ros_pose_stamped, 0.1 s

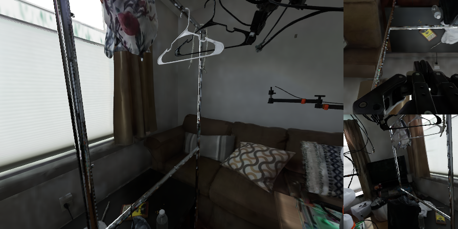R 339 -145 1016, 38 -5 -92, 4 100 -4, 6. Camera 271 507 807, 58 -79 -17, -81 -59 -1
pose: {position: {x: 0.3393, y: -0.1450, z: 1.0161}, orientation: {x: 0.017, y: 0.980, z: -0.023, w: 0.196}}
gripper: {position: 0.0057}

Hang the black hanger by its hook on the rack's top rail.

pose: {position: {x: 0.3961, y: -0.1414, z: 1.0308}, orientation: {x: 0.025, y: 0.981, z: -0.006, w: 0.194}}
gripper: {position: 0.0000}
